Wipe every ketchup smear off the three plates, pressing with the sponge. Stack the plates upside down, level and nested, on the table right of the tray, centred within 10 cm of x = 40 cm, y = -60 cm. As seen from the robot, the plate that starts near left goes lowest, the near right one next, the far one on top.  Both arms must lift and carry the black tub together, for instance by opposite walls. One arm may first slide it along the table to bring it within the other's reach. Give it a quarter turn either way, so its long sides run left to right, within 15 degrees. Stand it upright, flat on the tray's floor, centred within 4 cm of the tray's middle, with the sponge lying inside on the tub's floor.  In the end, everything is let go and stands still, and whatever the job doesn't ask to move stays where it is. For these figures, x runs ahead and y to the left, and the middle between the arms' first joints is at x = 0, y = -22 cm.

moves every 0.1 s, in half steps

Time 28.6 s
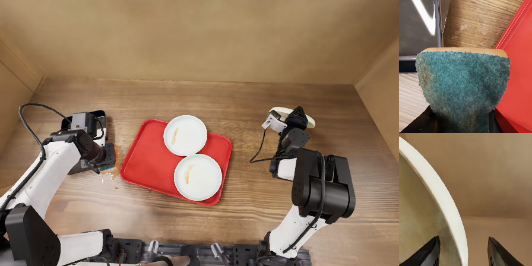C560 R592660365544502590500400502040 L417676322496598519597500522040

R479490459496502502500
R474496448494502504500
R468504444492502507500
R466524446487502511500
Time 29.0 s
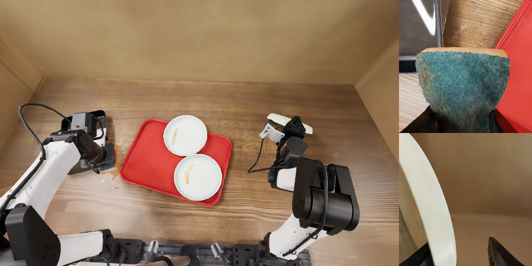C560 R588664356543510590503401510040 L417676322496598519597500522040

R469536450485502513500
R473542456485502515500
R475546458485504515500
R478550463485504515500
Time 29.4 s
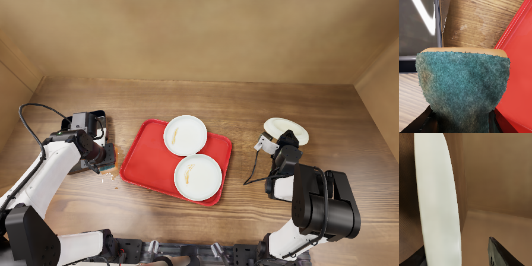C560 R584675347542525587509403524040 L417676322496598519597500522040

R478550469485504513500
R482554475487504513500
R482562477485504513500
R484568475485504513500
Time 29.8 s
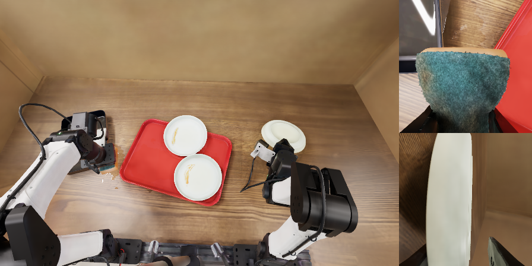C560 R581685343541536584514407533040 L417676322496598520597500522040

R484560475487504511500
R482544473491504509500
R480532471493504509500
R478516467495504508496
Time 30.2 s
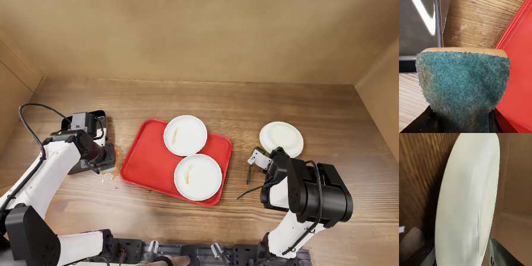C560 R579693337539543581518410539039 L417676322496598520597500522040

R478508463495504508500
R475476456493508515492
R471448450493510520494
R471408452498516528500
